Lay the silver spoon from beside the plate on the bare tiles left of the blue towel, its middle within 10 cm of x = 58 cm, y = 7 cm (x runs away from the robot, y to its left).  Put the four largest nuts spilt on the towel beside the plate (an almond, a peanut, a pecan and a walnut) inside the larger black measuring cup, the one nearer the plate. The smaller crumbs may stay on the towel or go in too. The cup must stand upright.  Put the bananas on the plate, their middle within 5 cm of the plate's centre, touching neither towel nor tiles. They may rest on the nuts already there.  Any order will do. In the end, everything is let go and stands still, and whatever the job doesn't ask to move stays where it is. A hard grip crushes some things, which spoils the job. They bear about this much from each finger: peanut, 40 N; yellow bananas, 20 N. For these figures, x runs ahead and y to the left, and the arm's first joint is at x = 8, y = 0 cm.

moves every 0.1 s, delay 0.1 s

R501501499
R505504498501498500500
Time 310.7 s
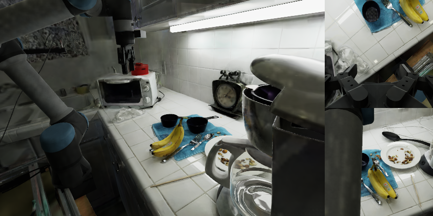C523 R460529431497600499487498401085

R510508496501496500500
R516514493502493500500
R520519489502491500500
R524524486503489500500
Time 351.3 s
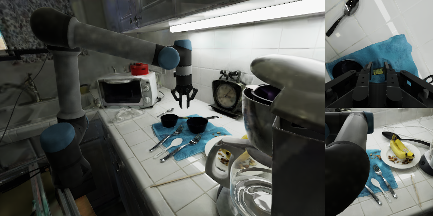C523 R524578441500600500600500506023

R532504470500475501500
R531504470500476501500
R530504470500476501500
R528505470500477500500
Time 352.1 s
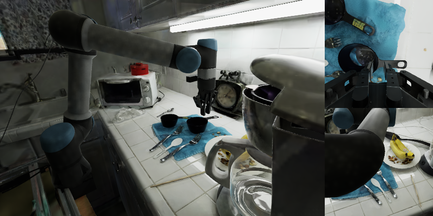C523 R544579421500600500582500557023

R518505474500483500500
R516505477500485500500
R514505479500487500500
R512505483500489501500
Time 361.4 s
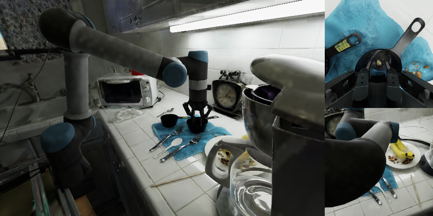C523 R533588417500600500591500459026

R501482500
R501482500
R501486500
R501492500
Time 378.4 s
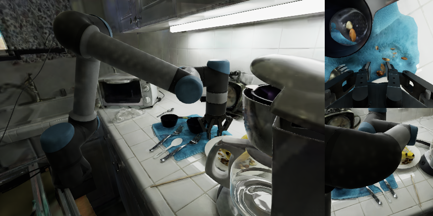C523 R546596397500600500600500499030

R494499501500505500500
R493499501500504500500
R494498501500504500500
R494498501500503500500
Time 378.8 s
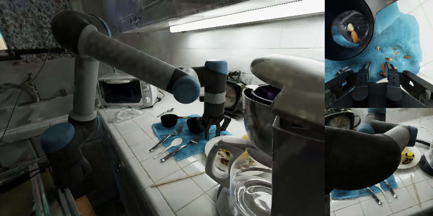C523 R544596397500600500600500493030

R495498501500503500500
R495499501500503500500
R496498501500503500500
R495498501500503500500
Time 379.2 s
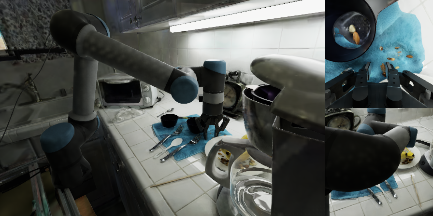C523 R543596397500600500599500489030

R495498501
R496499501500502500500
R497498501
R497498501500503499500
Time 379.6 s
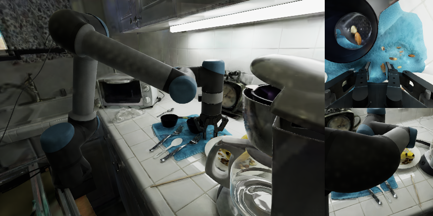C523 R542596398499600500599501487030

R496498502
R496499502500503500500
R496498502
R496498502500503500500
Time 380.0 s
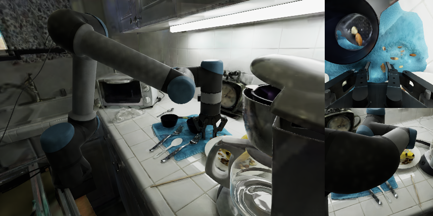C523 R541596398500600500599500484030

R496498502
R497499502
R498498501
R498498501
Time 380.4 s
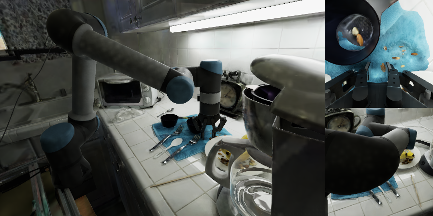C523 R540596398500600500598500482030

R498498501
R499498502
R499498501
hold
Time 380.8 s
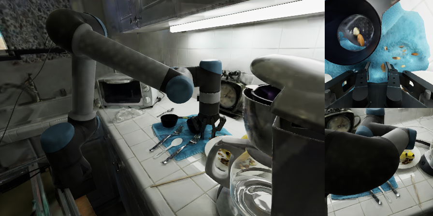C523 R540596398500600500598500482030

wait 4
R501500500
R501501500
R501501500500501500477
R500501500500501500477
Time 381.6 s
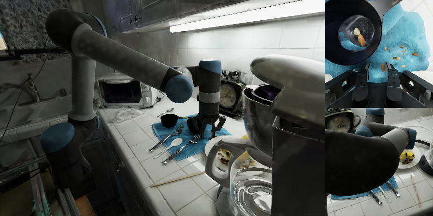C523 R539595398500600500598500482029

R500501500500500500478
R500501500500500500493
hold
hold
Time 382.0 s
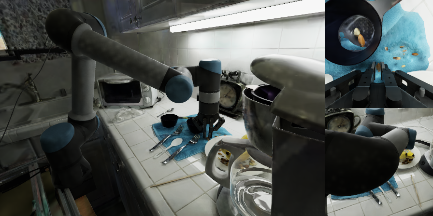C523 R539595398500600500598500482010

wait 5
R500496500
R500492500
R500486500
R501483500
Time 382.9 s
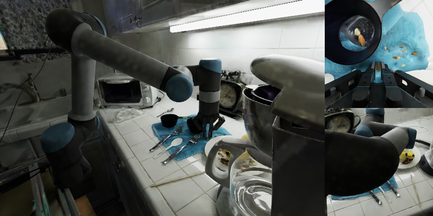C523 R539594398499600500598501481010

R501480500
R501480500
R501485500
R501490500
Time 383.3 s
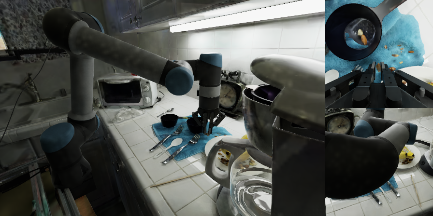C523 R539589398499600500598501481010

R501494500
R501495500
R502495500
R502495500
R501496500
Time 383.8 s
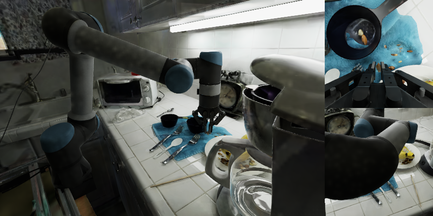C523 R539588398500600500598500481010

hold
hold
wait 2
R499495501500496500490
R499490503500492500490
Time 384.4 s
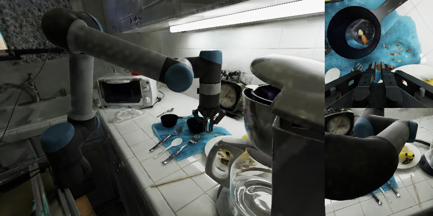C523 R539587398500600500598500482010

R498485504500490500490
R499485505500490500490
R498487507500490500490
R497489509500490500490
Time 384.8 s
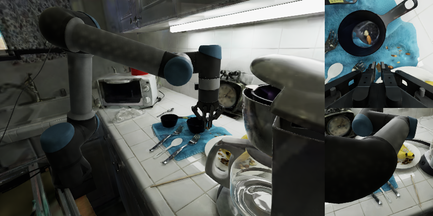C523 R539583400500600500600500493010

R495494511500490500490
R495497513500490500490
R494500514500490500490
R494501515500490500490
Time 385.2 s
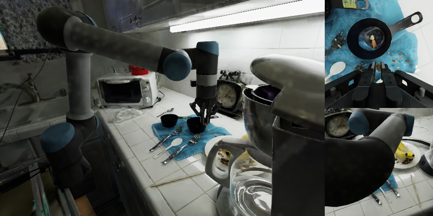C523 R537580404500600500600500507010

R493502514500490500490
R493502514500490500490
R493502514500490500490
R493502515500490500490
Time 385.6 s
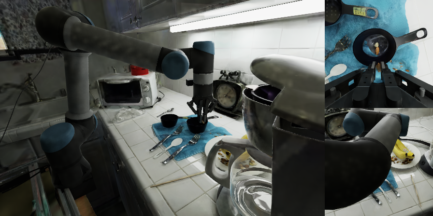C523 R535580409500600500598500519010

R494505513500490500490
R494509511500490500490
R495513509500490500490
R496515508500490501490
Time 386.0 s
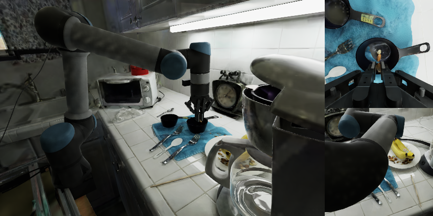C523 R534581413500600500596500530010

R496516507500493501490
R496517507500497501490
R497513505
R497513504
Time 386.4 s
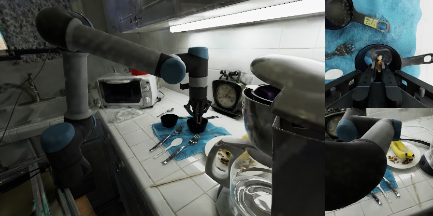C523 R533585415500600500593500537010

R497514504
R497514504
R498510503
R498507501
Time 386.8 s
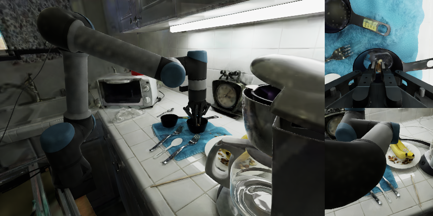C523 R532588417501600500593499537010

R498506500500500501516
R499506500500500501516
R499499500500500501516
R499493500500500501507
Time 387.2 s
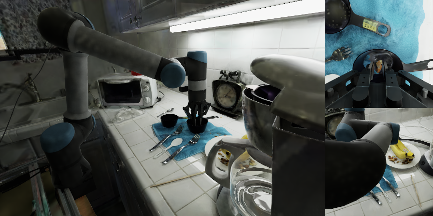C523 R532589417500600500593500537025

R499486500
R500485500
R500483500
R501482499
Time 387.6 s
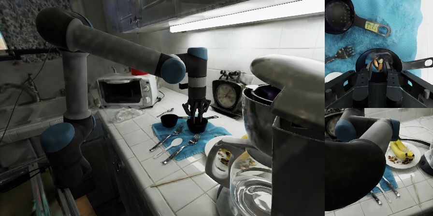C523 R532584417499600500593501537026

R501486499
R501492500
R500497500
R500498500
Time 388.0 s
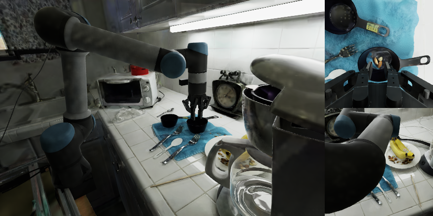C523 R532581417499600500593501537026

R500498499
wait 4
R515499479
R541500438
R550501418
R532502443
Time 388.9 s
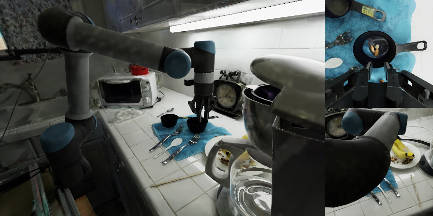C523 R543580400500600500593500537026

R509502481
R500502500
R500502500
R500502500
R500502500
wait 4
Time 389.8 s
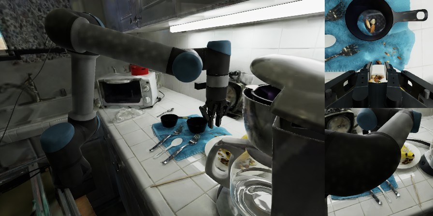C523 R545580396500600500593500537026

R500507501497500499500
R500512502494500498500
R500517502492500497500
R499516502492500497500
R499517501495500498500
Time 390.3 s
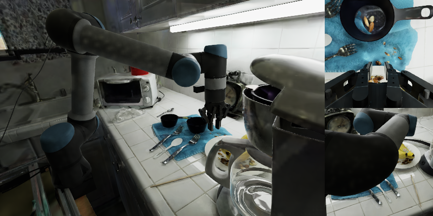C523 R545584396503600493593500537026

R499517501
R500518499
R500518497
R500513498
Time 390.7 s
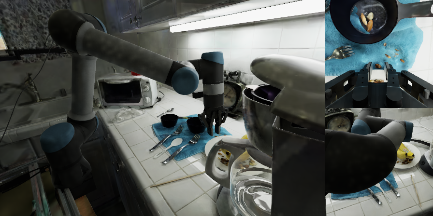C523 R546590396504599490593500537026

R501511496
R502510494
R501510494
R500507496
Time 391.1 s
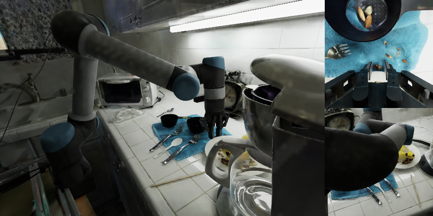C523 R546593394504599490593500537026

R499506498
R500505498
R499504499
R499502499501500500474
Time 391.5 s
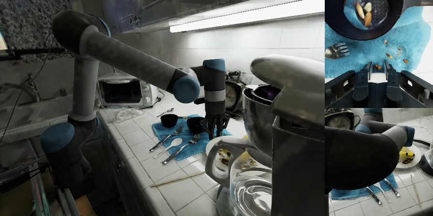C523 R547595394504599490593500537026

R499501499501500500474
R500501499500500500475
R499500499500501500491
R499500499500500500493
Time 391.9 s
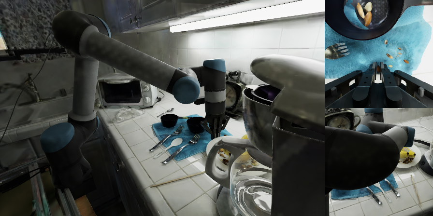C523 R546595394504599490593500537007

R499500500500500500493
R499500500500500500493
hold
hold
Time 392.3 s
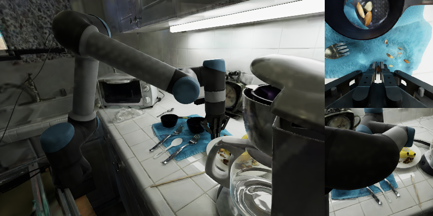C523 R546595393504599490593500537007

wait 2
R499498503
R498496506
R497495508
R497493509
R498489507
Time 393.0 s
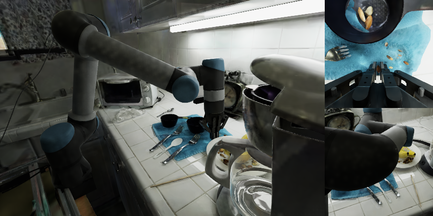C523 R545594395504599490593500536007

R499484506
R500481504
R501480504
R501485502
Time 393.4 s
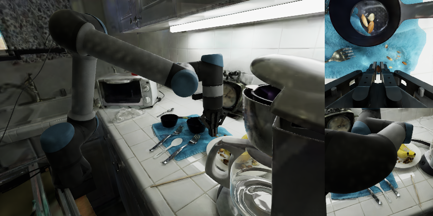C523 R544590396503599490593501536007

R502491502
R502495502
R502496502
R502496501
R502496501
R502497501
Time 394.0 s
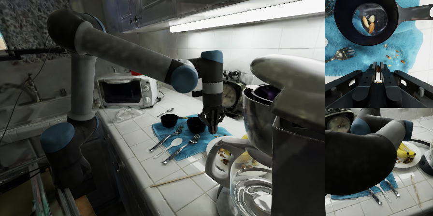C523 R545588397503599490593500536007

R501498501
hold
hold
hold
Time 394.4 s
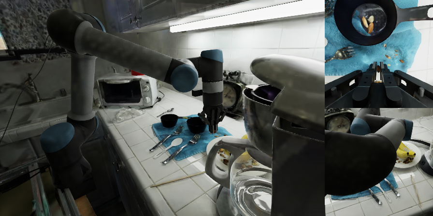C523 R545587397504599490593500536007

hold
R498496503501501500493
R496492506501503501493
R494488509502504501493
R494488510502504500493
R494488510502503500493
R494488509502504500493
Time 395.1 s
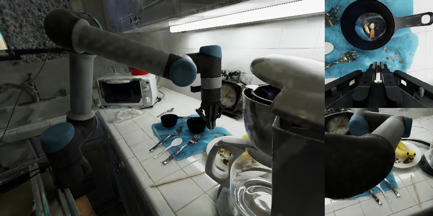C523 R543583400503600492595500532007

R493492510502504501493
R492494512502504500493
R491498514502503500493
R490499514502504501493
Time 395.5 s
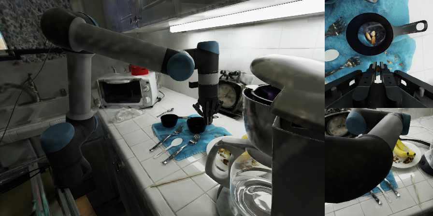C523 R540580404502600494596499528007

R490501513502504501493
R490502514502504501493
R490502514502504500493
R490502514502504501493
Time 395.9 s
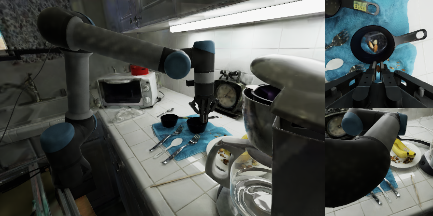C523 R537580408501600496597500524007

R490504513502504501493
R491506513502503501493
R492511510502504501493
R494514507502504501493
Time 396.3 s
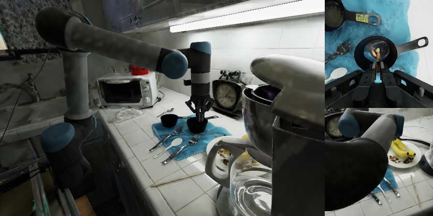C523 R534581413500600498598500519007

R496517504502503500493
R497518504
R498514503
R497513502
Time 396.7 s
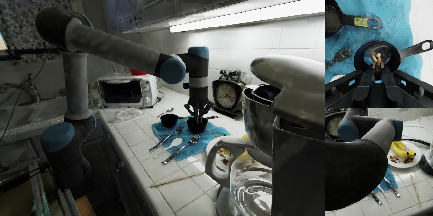C523 R533586414501600500599499516007

R497514502
R497515502
R498511501
R499507501
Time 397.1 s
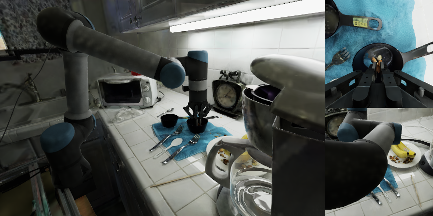C523 R533588414501600500599499516007

R499506501500500501517
R499506500500500501517
R499499500500500501517
R499492500500500501507
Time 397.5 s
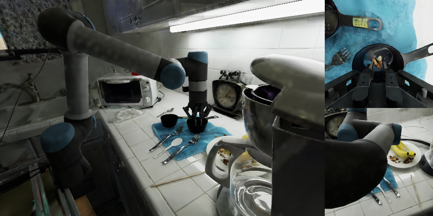C523 R532589415501600500599499516020

R500486500
R500485500
R500484500
R500483500
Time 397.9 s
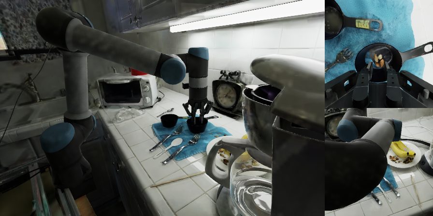C523 R532585415500600500599500516024

R501486500
R501492500
R500497500
hold
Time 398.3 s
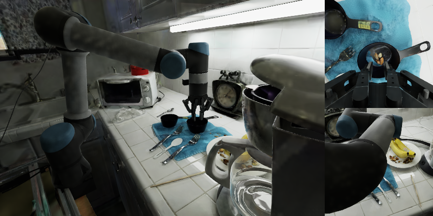C523 R532581415500600500599500516024

hold
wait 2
R499494498500505500540
R497488496500509500540
R496484494500512500540
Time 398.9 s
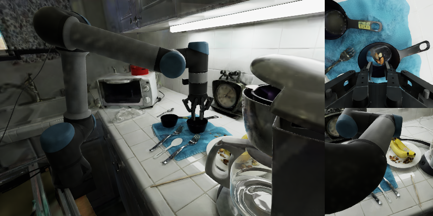C523 R532580414500600500599500514031

R496485494500511500540
R495487493500509500535
R494488491500508500523
R493488489500507499510
